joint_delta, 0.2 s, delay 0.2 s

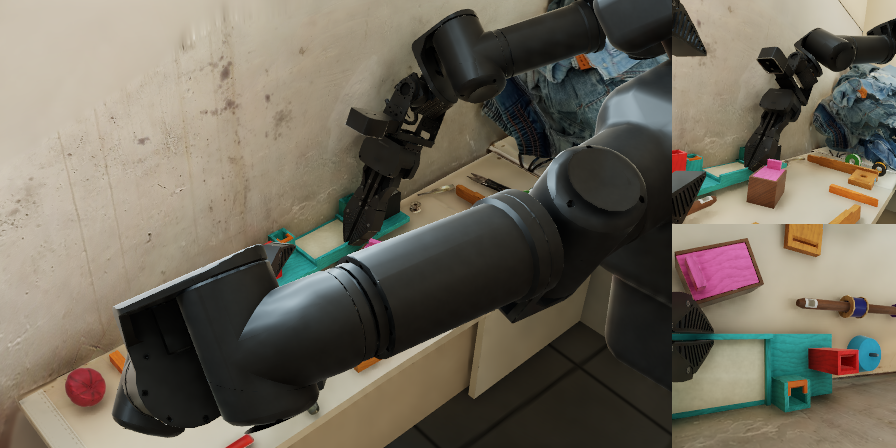R joints -78 -28 96 -85 -48 37 37, 488 46 38, 0 50 -87, 100 0 0, 6. L joints 63 98 22 -94 -35 -36 51, 378 254 151, 51 -86 -4, -12 -3 -99, 99. Camera -318 775 904, 60 -51 -61, -65 -76 0

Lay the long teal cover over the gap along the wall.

R510509504523508484506494 L500500500500500500500501
